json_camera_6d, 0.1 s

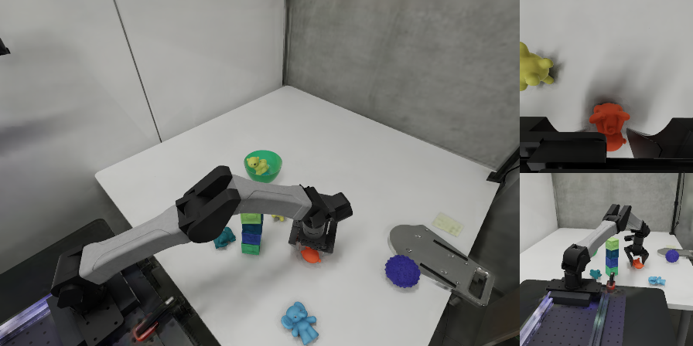R 153 238 773, 17 47 87, 94 18 -28, 74. Camera 731, 0 -73 -69
{"arm": {"position": [0.153, 0.238, 0.773], "rotation": [0.284, -0.864, 0.415, 0.944, 0.177, -0.279], "gripper": 0.074}}

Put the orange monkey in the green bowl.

{"arm": {"position": [0.158, 0.237, 0.775], "rotation": [0.281, -0.870, 0.406, 0.942, 0.168, -0.291], "gripper": 0.074}}
